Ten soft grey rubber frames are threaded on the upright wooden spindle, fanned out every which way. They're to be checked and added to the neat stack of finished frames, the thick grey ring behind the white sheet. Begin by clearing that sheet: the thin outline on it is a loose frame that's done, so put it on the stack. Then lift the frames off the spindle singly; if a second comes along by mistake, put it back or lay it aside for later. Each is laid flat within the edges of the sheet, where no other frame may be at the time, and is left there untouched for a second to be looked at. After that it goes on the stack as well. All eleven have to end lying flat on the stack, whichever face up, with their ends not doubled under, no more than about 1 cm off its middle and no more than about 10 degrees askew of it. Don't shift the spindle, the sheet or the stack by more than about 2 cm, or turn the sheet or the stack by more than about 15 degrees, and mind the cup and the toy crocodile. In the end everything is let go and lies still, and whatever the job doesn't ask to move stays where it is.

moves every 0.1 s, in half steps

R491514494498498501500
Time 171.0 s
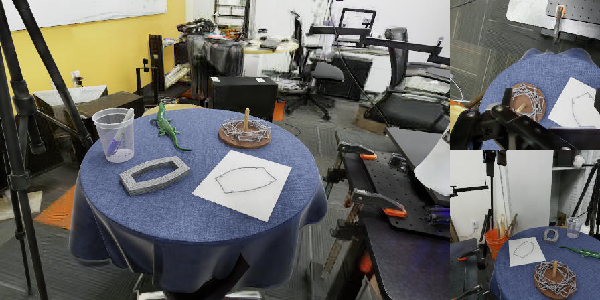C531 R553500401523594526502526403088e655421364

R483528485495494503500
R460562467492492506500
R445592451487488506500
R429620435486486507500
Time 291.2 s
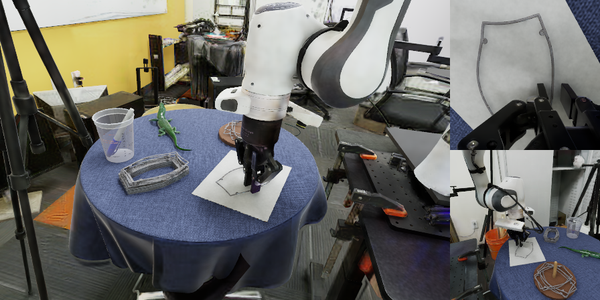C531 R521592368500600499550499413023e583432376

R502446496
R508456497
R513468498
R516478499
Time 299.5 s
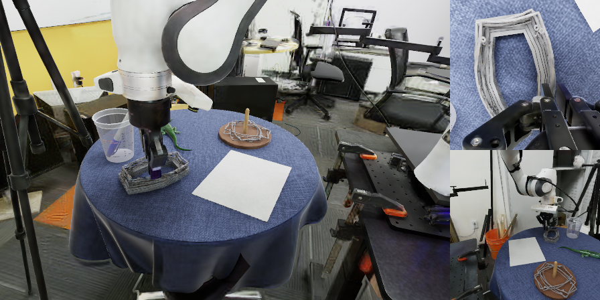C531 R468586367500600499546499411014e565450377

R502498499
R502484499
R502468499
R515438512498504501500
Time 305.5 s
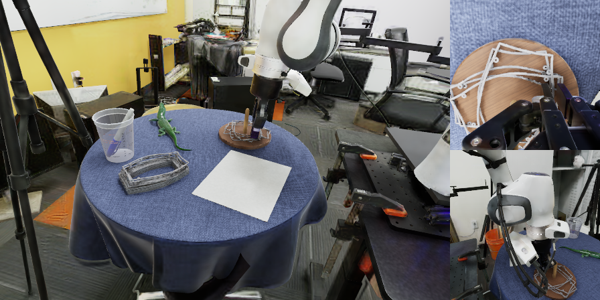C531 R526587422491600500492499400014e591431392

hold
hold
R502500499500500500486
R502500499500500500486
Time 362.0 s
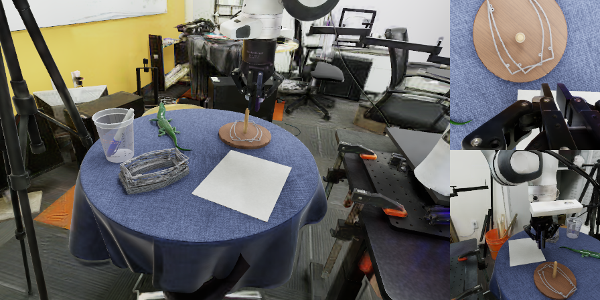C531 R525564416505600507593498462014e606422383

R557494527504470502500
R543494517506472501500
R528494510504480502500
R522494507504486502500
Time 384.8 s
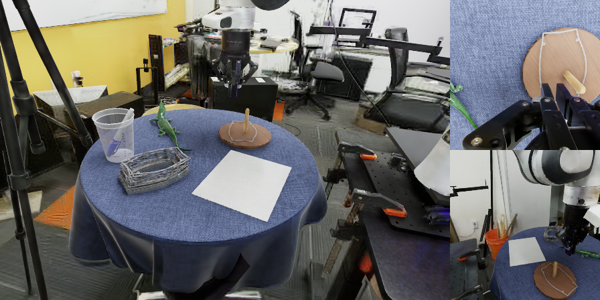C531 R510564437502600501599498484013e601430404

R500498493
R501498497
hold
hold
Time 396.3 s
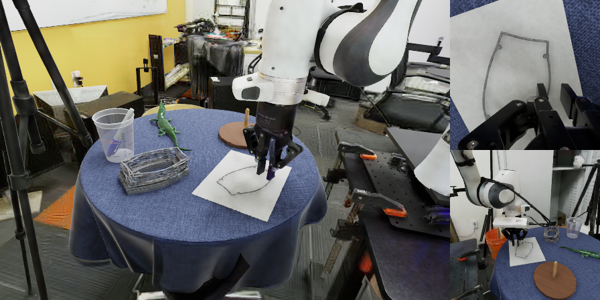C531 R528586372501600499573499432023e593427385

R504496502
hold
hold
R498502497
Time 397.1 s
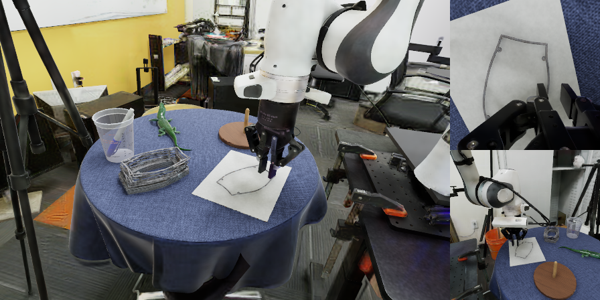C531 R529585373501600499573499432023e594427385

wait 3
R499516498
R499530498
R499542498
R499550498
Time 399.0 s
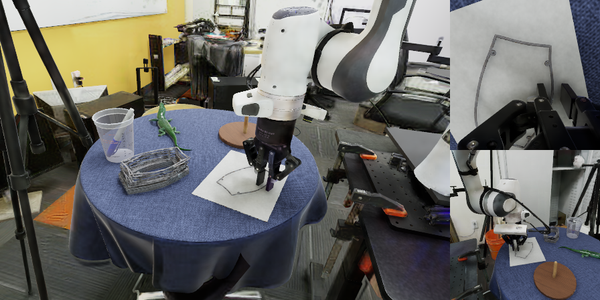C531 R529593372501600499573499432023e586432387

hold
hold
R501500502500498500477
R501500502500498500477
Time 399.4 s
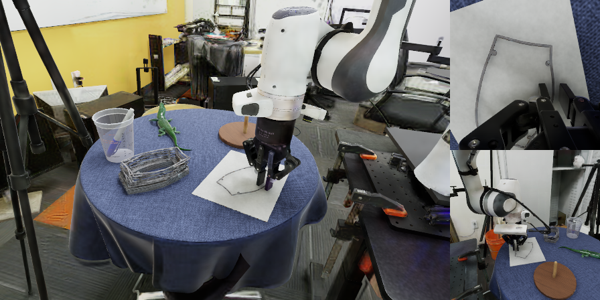C531 R529593372500600499573499432014e586432387

R501502502500498500481
R502502499500500500491
R503488498
R503474498
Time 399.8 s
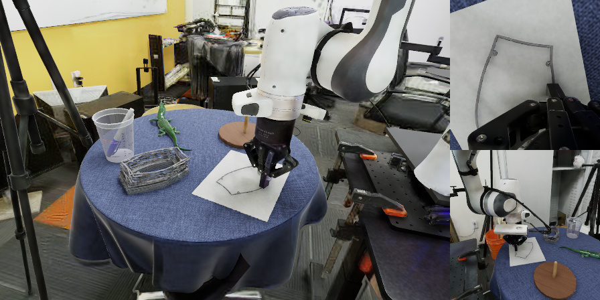C531 R529593372500600499573499432002e586432387

R503442498
R503410501
R488376508503498498498
R477356513505496497498
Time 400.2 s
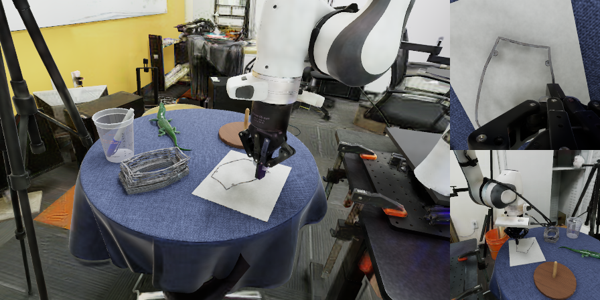C531 R524583370500600497573498431002e593428386

R435384515506496498498
R394420511506494498498
R362460507502496496498
R340490500498496494498
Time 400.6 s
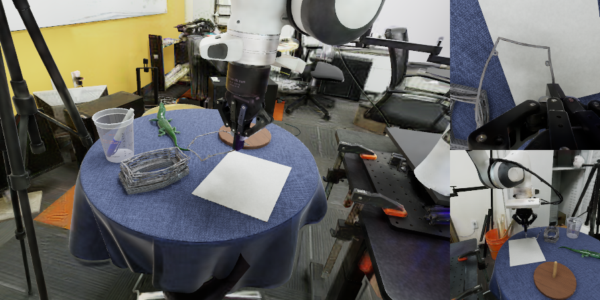C531 R512569372498600501574503433002e598424382

R328510496496498493498
R322522495494498492498
R346528494496498493498
R370528494496500493498
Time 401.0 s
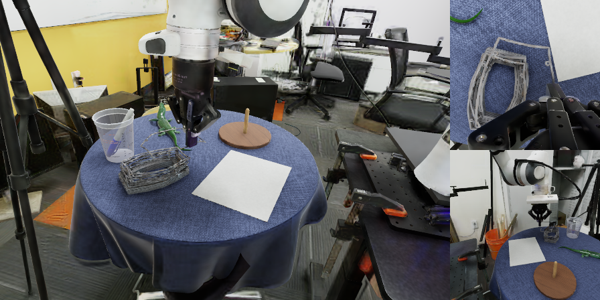C531 R485570372498600500576501435002e583435389

R413530494498500494498
R446526495
R471522496
R486520497
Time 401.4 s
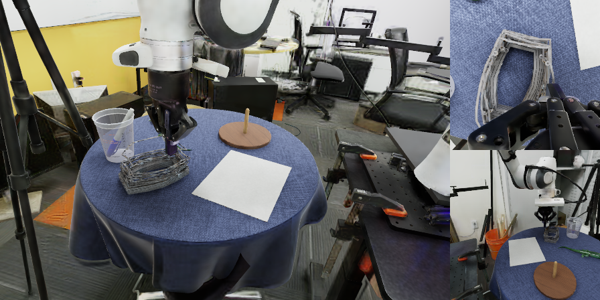C531 R477575372500600499576500435002e575443391

R493518497
R496516498
R498514497
R495514496
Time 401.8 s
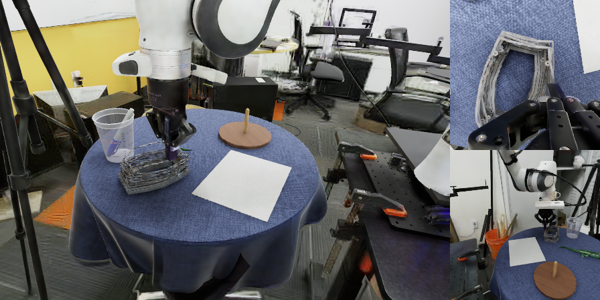C531 R477578372501600499576499435002e573445391

R495514496
R492514496
R492514496
R491514494
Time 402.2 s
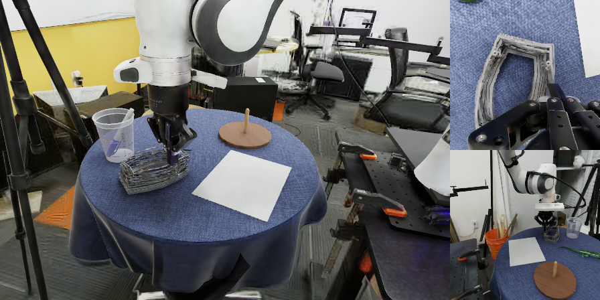C531 R477581373502600500576498435002e572446391

R491508494
R488502493
R488498493
R489496495
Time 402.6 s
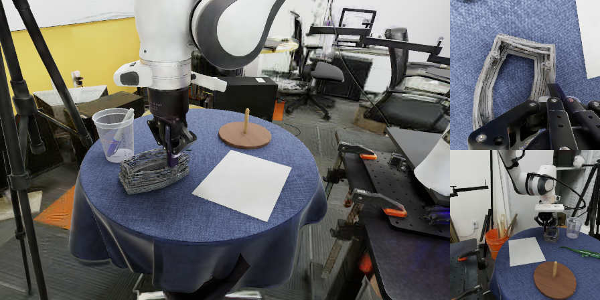C531 R477582373502600500576498435002e571447391

R491496494
R491496494
R492496496
R495498496
hold
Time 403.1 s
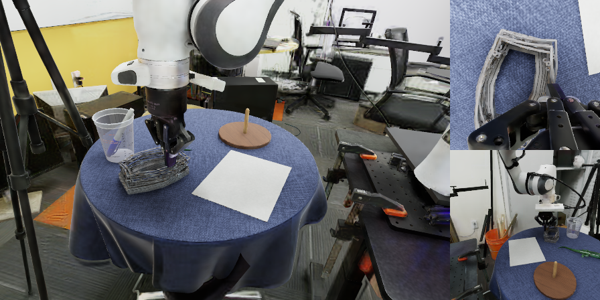C531 R476582372501600500576499435002e571447391

hold
hold
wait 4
R500498500498500501514
R501498502498500501512
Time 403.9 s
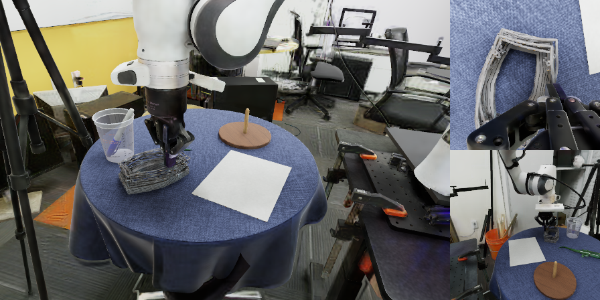C531 R476582372501600500576499435008e571447391

R503498501500500500510
R503500501
R503488501
R503474501
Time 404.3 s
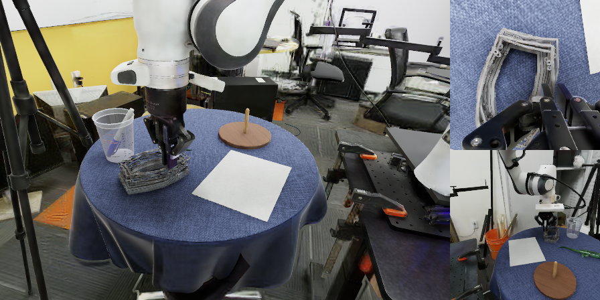C531 R476582372500600500576500435014e571447391

R504446499499500498540
R507416500499500498540
R522378500499500498540
R538352503499498496540
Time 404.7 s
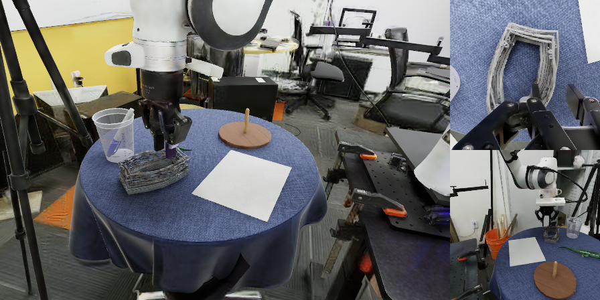C531 R474575372499600499575501433035e573444390

R555350506501498494540
R569360506501496494540
R571394505501496494534
R568422504500496493525
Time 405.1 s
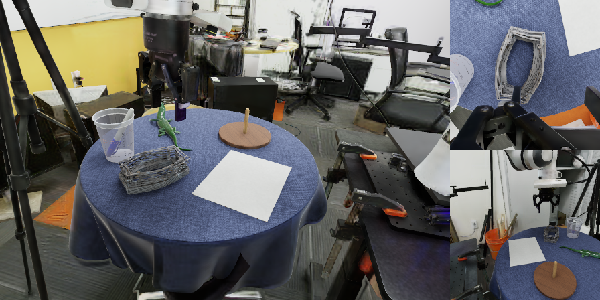C531 R477552372498600500574501433076e585433387

R560450503500496493516
R550466502500496493507
R542480501498496494500
R536488500498496494500
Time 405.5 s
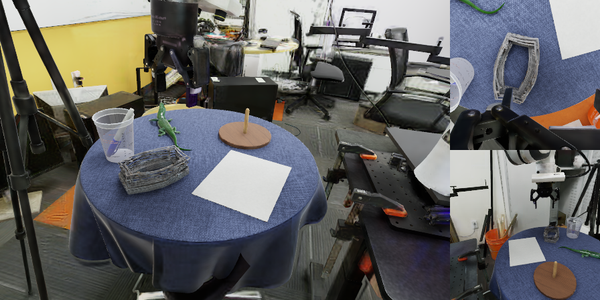C531 R480548373498600500574501433088e589430385

R533492499498496494500
R530492499498496494500
R528492498498496494500
R528492498498496494500
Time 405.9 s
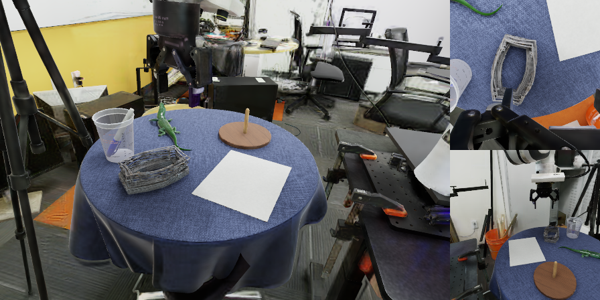C531 R481548373499600500575500434088e590429385

R523492499
R517492500
R510496500
hold
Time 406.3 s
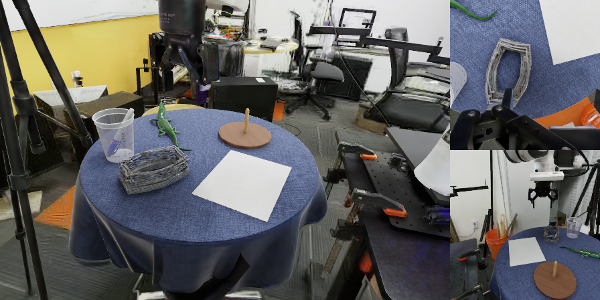C531 R484546373501600500576499434088e591428384

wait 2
R496502501
R494502499
R494502499
R494502499
R494502499
R494502499
R494502499
R494502499
R494502499
R494502499
R494500499
R494500499
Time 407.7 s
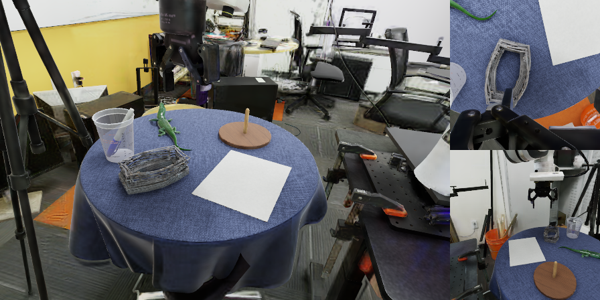C531 R484547373501600499575499434088e591428384

hold
hold
hold
hold
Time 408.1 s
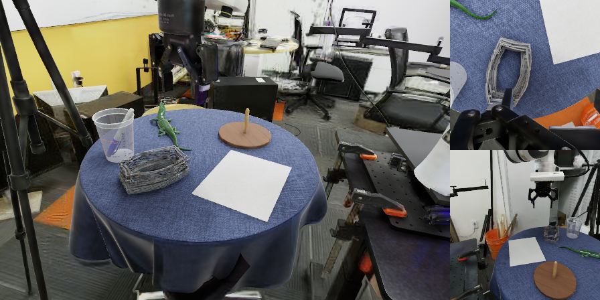C531 R484547373501600499575499434088e591428384

hold
hold
hold
hold
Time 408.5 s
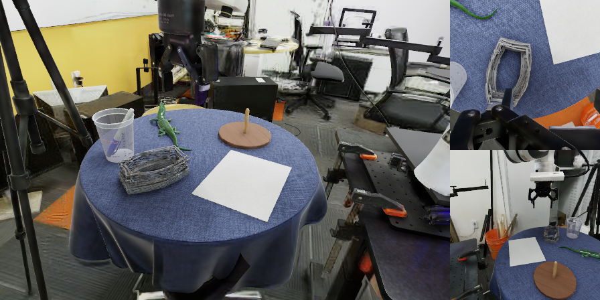C531 R484547373501600499575499434088e591428384

done
